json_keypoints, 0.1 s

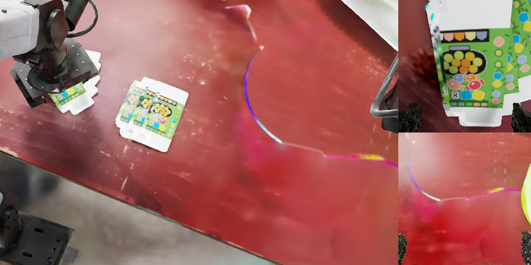R 274 -266 311, 47 0 -88, 2 -100 1, 94. L 261 233 40, 8 6 -99, 78 -62 3, 74. Camera -1 -2 705, 37 -3 -93, 30 -94 15
{"right": {"points": [217.6, -266.5, 417.3, 272.5, -209.5, 310.6, 274.7, -323.4, 311.7]}, "left": {"points": [250.6, 226.4, 159.1, 297.9, 204.2, 41.2, 223.7, 262.7, 38.4]}}

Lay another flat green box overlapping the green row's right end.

{"right": {"points": [217.5, -266.5, 417.3, 272.5, -209.5, 310.6, 274.6, -323.4, 311.7]}, "left": {"points": [253.2, 230.1, 148.1, 304.7, 205.8, 32.4, 227.5, 260.3, 25.4]}}
